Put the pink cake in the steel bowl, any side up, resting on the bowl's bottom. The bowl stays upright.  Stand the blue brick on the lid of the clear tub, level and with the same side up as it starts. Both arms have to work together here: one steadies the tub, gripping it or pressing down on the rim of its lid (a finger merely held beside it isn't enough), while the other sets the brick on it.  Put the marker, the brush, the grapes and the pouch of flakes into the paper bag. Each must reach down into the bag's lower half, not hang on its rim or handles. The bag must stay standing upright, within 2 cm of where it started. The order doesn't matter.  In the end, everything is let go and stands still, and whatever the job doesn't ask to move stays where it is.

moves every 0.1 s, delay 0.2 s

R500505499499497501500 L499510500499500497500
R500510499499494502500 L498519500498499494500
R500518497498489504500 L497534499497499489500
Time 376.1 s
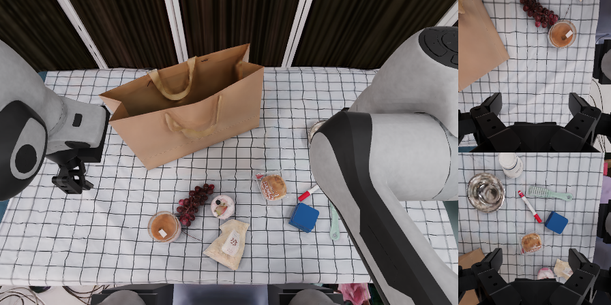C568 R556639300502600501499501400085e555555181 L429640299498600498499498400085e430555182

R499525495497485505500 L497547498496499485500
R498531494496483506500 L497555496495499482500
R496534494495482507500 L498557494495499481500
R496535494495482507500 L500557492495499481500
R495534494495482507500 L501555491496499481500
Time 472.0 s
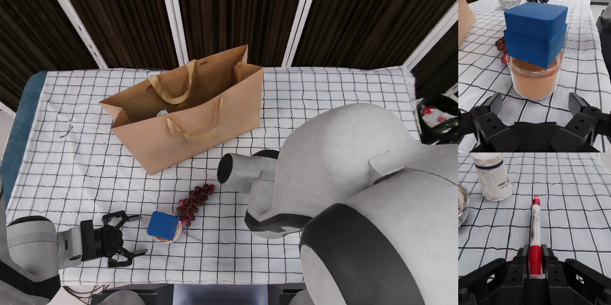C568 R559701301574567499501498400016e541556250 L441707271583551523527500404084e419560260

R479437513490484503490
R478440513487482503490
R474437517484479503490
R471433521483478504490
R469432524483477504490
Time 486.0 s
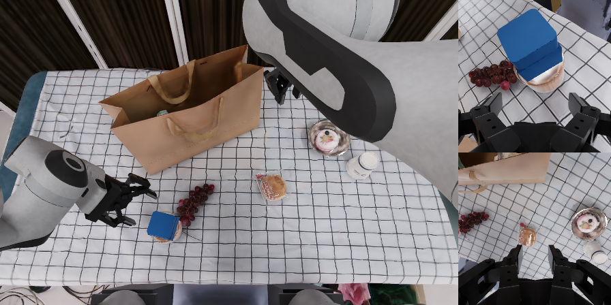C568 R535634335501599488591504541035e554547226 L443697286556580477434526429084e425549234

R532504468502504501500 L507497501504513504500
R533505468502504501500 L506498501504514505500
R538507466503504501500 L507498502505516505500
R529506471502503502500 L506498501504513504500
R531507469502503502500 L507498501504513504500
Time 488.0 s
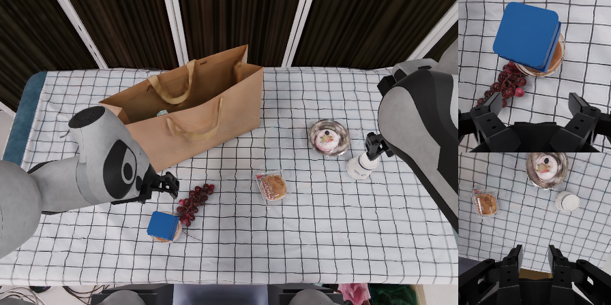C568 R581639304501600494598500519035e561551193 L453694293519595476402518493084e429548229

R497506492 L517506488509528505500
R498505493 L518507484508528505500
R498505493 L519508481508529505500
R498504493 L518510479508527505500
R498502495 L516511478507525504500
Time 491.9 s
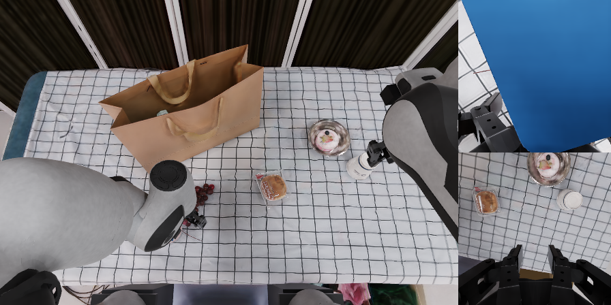C568 R581641302499600495598502520035e561552189 L467713285495600494416499554081e444552243

L501502504
L500502503
L499502502
hold
hold
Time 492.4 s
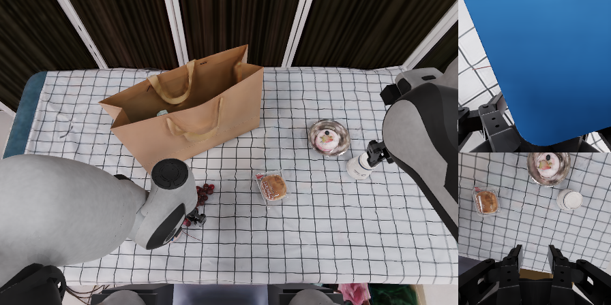C568 R581641302499600495598502520035e561552189 L468714286495600494416499554072e445553244

hold
hold
L500498499500500500460
L500498499500500500460
L500498499500500500460
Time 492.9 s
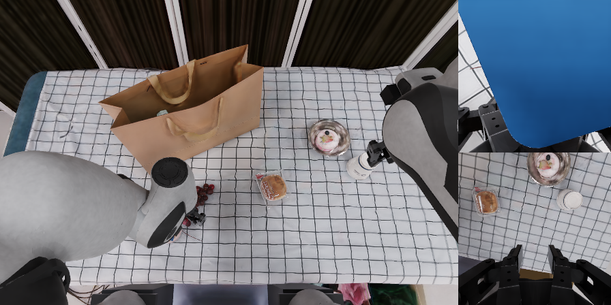C568 R581641302499600495598502520035e561552189 L467714286495600493416500554069e445553244

L500498499500500500460
L499499498500500500460
L499499499500500500460
L499499499500500500460
hold
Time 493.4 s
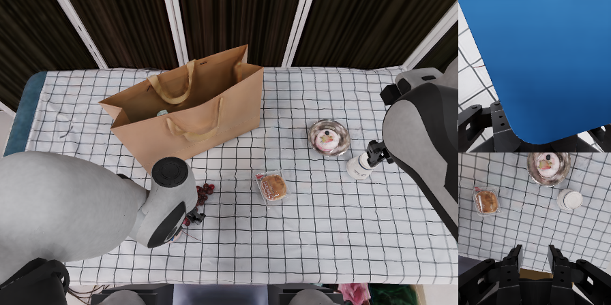C568 R581641302499600495598502520035e561552189 L468714286495600493416500554054e445553244

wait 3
L501495501500497500490
L504491503500493500490
L504469504500493500490
L505447505501493500490
L506444508502486499490
L505449510503479499490
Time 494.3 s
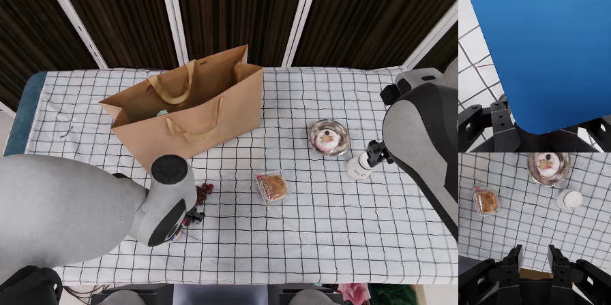C568 R581641302499600495598502520035e561552189 L467711286495599491414500552054e443552241

L503465510502474499490
L501481508501472500490
L500492508500471501490
L501498509500470501490
L502500510500470501490
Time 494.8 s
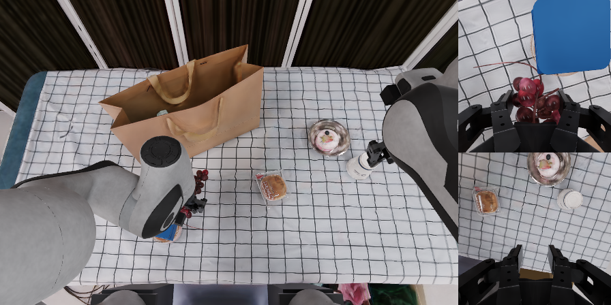C568 R581641302499600495598502520035e561552189 L469697289499600491404501527054e435547227

L503501511499470501490
L504503511499470501490
L504505512499470501490
L504508512499470502490
L504509513499470502490
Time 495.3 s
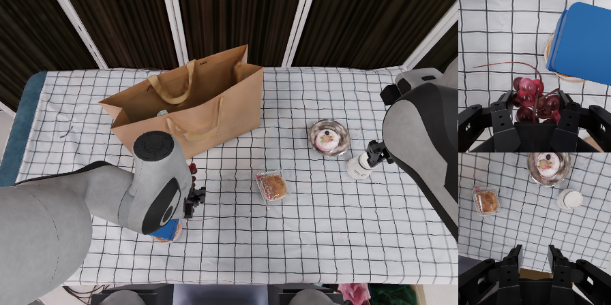C568 R581641302499600495598502520035e561552189 L469696291502600490400501496054e435547227

L504510514500470502490
L505510515500470501490
L505511515501470501490
L505511516501470501490
L504511517501469502490
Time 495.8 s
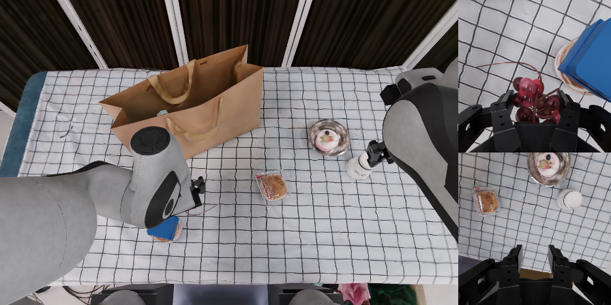C568 R581641302499600495598502520035e561552189 L469698292505599489408500462054e436548230

L504511518502469502490
L503512519502470502490
L503512518502470502490
L503513518502470502490
L503513519502470502490
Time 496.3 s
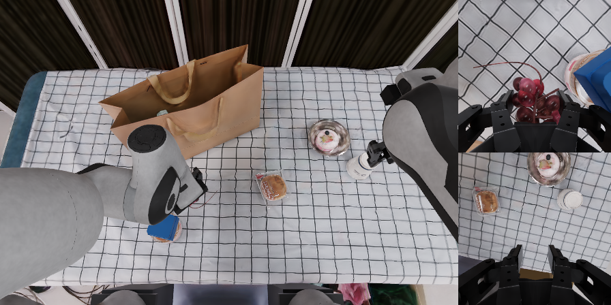C568 R581641302499600495598502520035e561552189 L469700295508599490429498430054e437549234

L503514520502470502490
L502514520502469502490
L502515521502469502490
L501515521503471502490
L501513518503478502490
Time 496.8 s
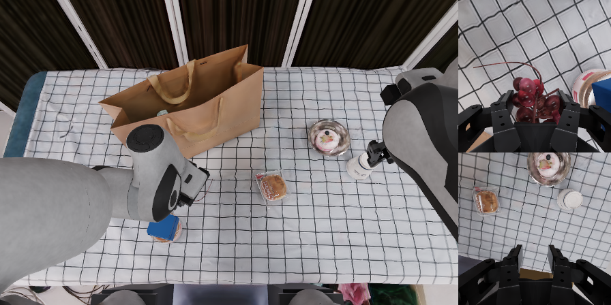C568 R581641302499600495598502520035e561552189 L469702299509599492454497411054e439550237

L501512517503481502490
L501512517503481502490
L502511516503483501490
L502511516503484501490
L502511515503485501490
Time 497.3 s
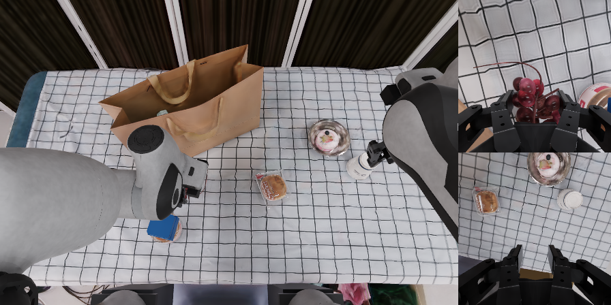C568 R581641302499600495598502520035e561552189 L469705302509599495479497402054e441551241

L502510514503487502490
L502509514502489502490
L502508512502492502490
L502507511503494501490
L502506510503496501490
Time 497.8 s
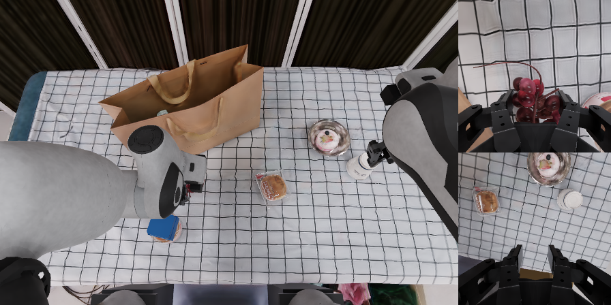C568 R581641302499600495598502520035e561552189 L469706304509599496491497400054e442552243

L502505510503496501490
L502505509503497501490
L502505508502498501490
L502504505
L502503503
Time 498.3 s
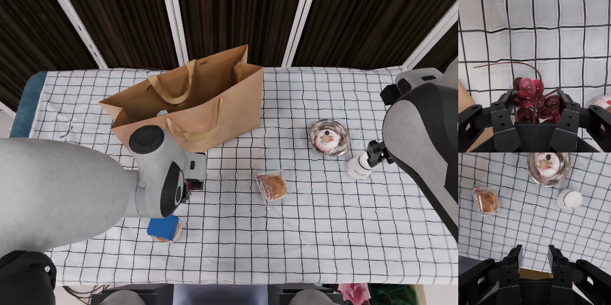C568 R581641302499600495598502520035e561552189 L469707306509600499494499400054e443553245

hold
hold
hold
L499498499
L499498499
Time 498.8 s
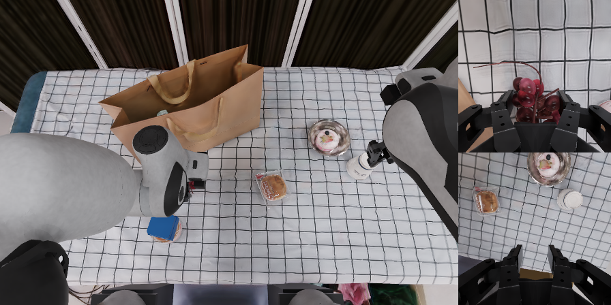C568 R581641302499600495598502520035e561552189 L469708306509600499494500400053e444553246

L499498499
L499498499
L499498499
L499498499
L499498499
L500498499
L500498499
L500498498
L500498498
L500499498
L499499498
L499500497
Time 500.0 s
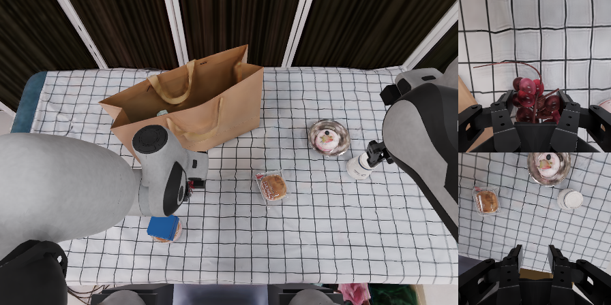C568 R581641302499600495598502520035e561552189 L469708307509600499494500400053e444553246

L499500497
L499500498
L500504499
L500509499
L500514500
L501519500
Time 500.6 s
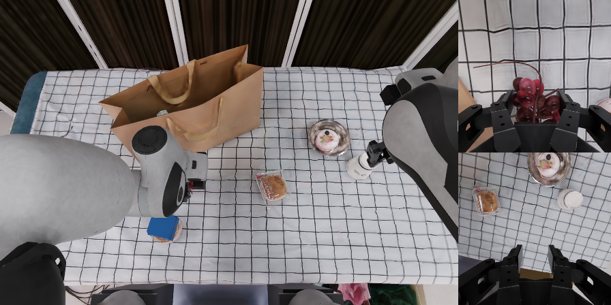C568 R581641302499600495598502520035e561552189 L469708306508600499494500400053e444553246

L501518502
L500518503
L499517505
L499514507
L500512507
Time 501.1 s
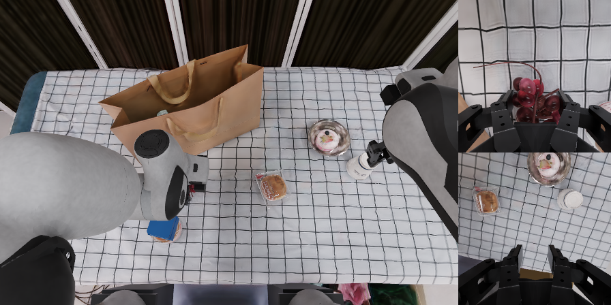C568 R581641302499600495598502520035e561552189 L469710304508600498495499400053e445554247

L500510508501501500531
L501509508501501499531
L501508508501501499531
L501508508501501499524
L501508507501501500515
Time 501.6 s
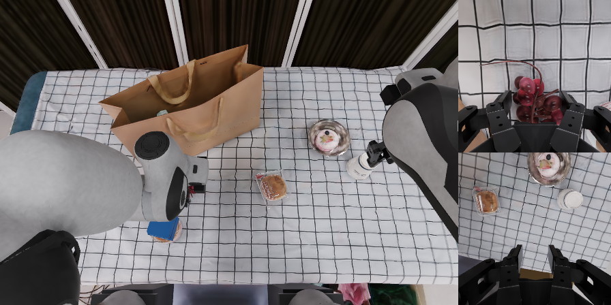C568 R581641302499600495598502520035e561552189 L469711304508600498495499400069e446555249

L501507506501501500507
L501505503
L501502502
hold
L500498500
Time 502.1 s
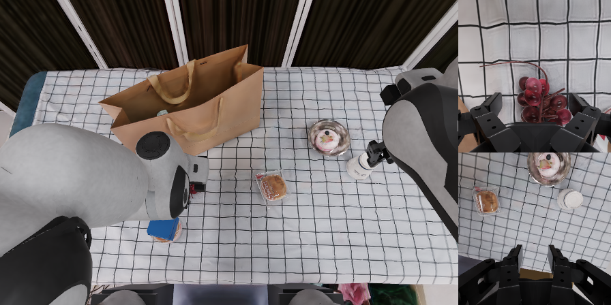C568 R581641302499600495598502520035e561552189 L469714306508600499494500400085e447556252

L500497499
L499498499
L499498499
L499496499500499503500
L499495499500500507500
L499492498500499515500
L500490496500499521500
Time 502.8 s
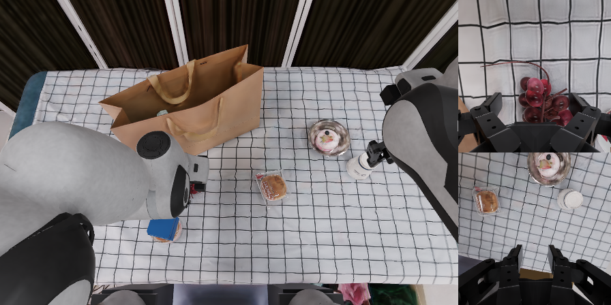C568 R581641302499600495598502520035e561552189 L469714307507600500494500400085e448557252

L502488494500498525500
L502488495501498527500
L499489497501497528500
L496491500502497530500
L493493503503497531500
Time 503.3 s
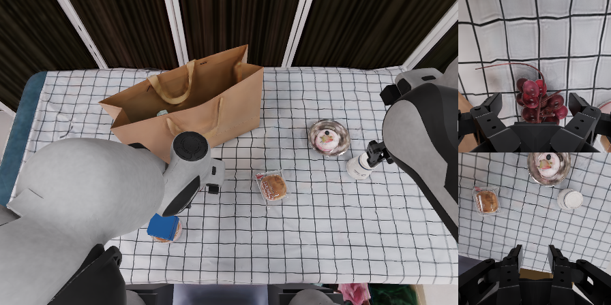C568 R581641302499600495598502520035e561552189 L470711305480598501492499400085e456557246

L491496506504498532500
L491497507505498533500
L491498509505499534500
L491498510506499534500
L492497511506500534500
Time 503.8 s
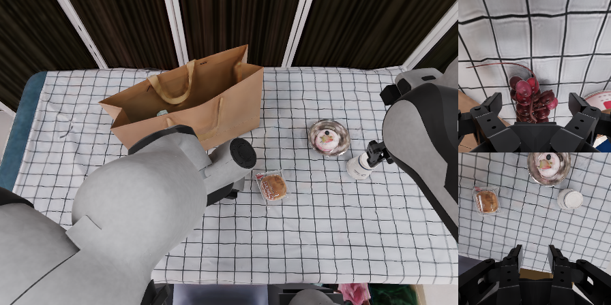C568 R581641302499600495598502520035e561552189 L470709303450586500494496400085e467561243

L493497511506500532500
L494497512507500530500
L495496512507501525500
L496495513507501521500
L496493512506501515500
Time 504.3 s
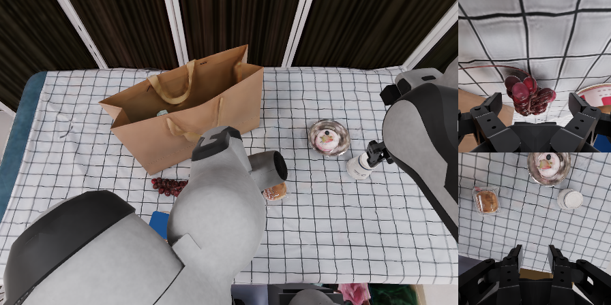C568 R581641302499600495598502520035e561552189 L469710303425566500495495400085e481570242

L496491511506500511500
L496490510506500508500
L496489509506500507500
L497488508506500506500
L496488508506500506500
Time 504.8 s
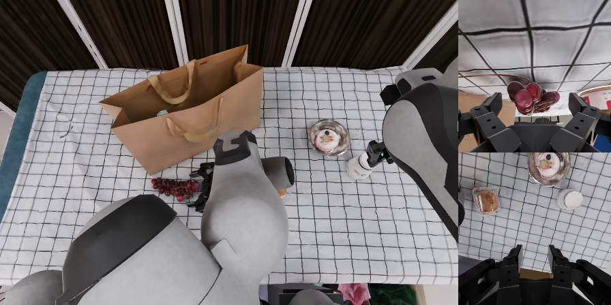C568 R581641302499600495598502520035e561552189 L469712304420560501494495400085e486575242

L498491507505500505500
L499494504503500503500
L499497503
L498499501
L498500501
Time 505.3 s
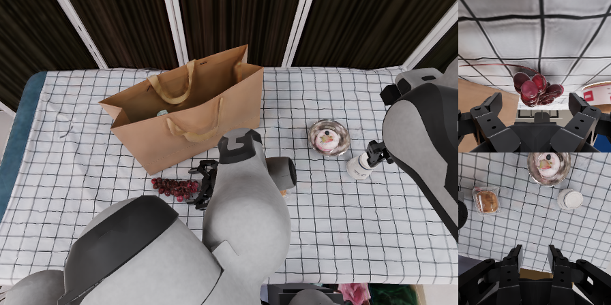C568 R581641302499600495598502520035e561552189 L468709306417556504495499400085e487575242

hold
hold
hold
hold
hold
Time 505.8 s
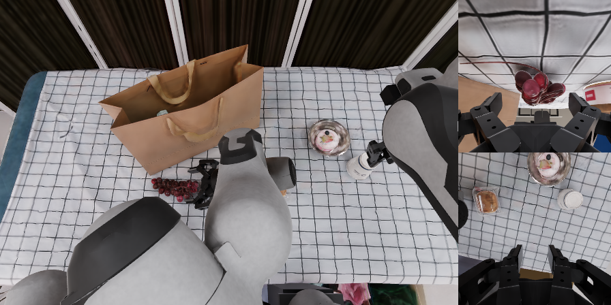C568 R581641302499600495598502520035e561552189 L467709306417555504495500400085e487576242

L500505498
L499510496500501500500
L499512495
L499514494
L501512495
L502510496
L503508498500501497488
L503507498500501497488
L503507499500501497491
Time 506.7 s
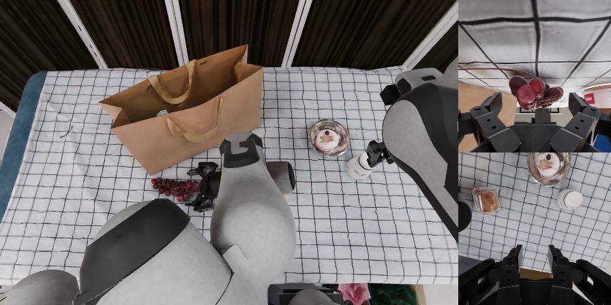C568 R581641302499600495598502520035e561552189 L466711305415553505494499400082e489578242

L501506498
L500504498
L498503498
L498501499
hold
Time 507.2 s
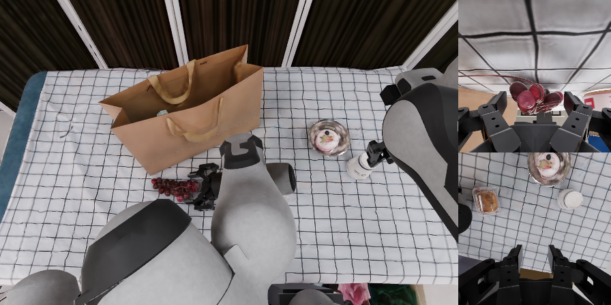C568 R581641302499600495598502520035e561552189 L468712305417555506493500400073e489578242

hold
hold
L500499500500500499460
L501499500500500500460
L501498499500500500460
